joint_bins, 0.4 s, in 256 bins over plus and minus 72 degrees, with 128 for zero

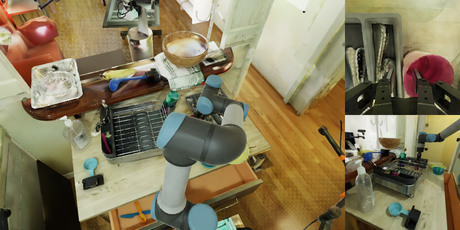R joints -222 -74 106 -117 -85 138, 497 -243 78, 0 12 -99, 0 99 12, 30. Camera -104 169 1069, 55 -22 -80, -36 -93 0

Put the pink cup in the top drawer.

128 128 128 128 128 128 0
